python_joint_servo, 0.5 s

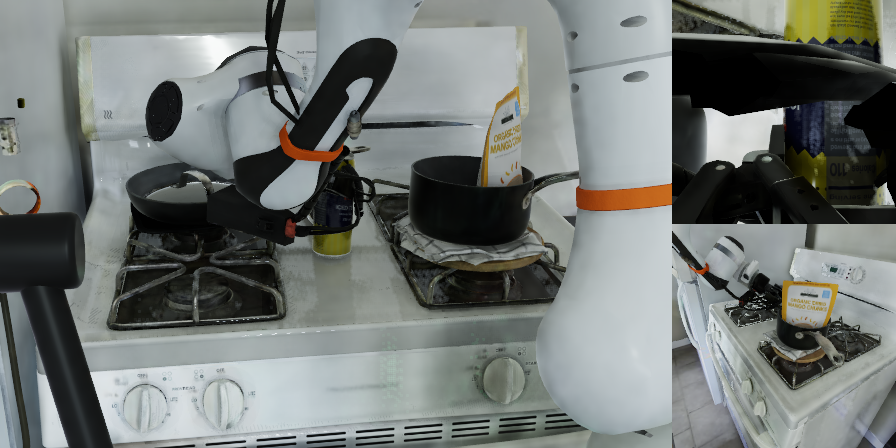R joints 26 17 4 -115 -75 115 125, 640 136 101, 57 -67 -48, 76 64 1, 56. Camera -509 361 494, 92 -18 -36, -20 -98 0
arm.servo_j([0.448, 0.296, 0.069, -2.003, -1.317, 2.011, 2.190])
arm.gripper.move(0.056)

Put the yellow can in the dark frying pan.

arm.servo_j([0.481, 0.304, 0.042, -1.979, -1.358, 1.999, 2.180])
arm.gripper.move(0.016)
